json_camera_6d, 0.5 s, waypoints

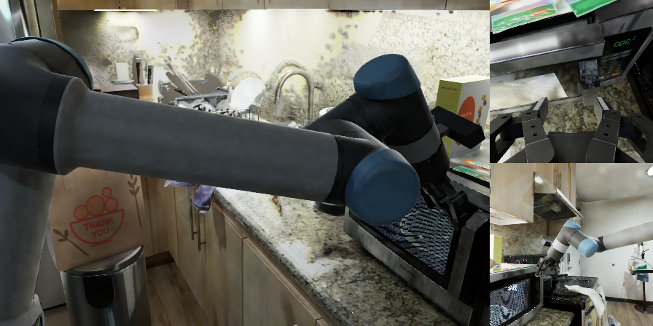R 336 80 680, 53 68 51, 26 44 -86, 56. Camera 580, 0 -93 -36
{"arm": {"position": [0.336, 0.080, 0.680], "rotation": [0.807, -0.587, -0.058, 0.259, 0.440, -0.860], "gripper": 0.056}}

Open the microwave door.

{"arm": {"position": [0.336, 0.098, 0.651], "rotation": [0.780, -0.613, 0.127, 0.397, 0.327, -0.857], "gripper": 0.057}}
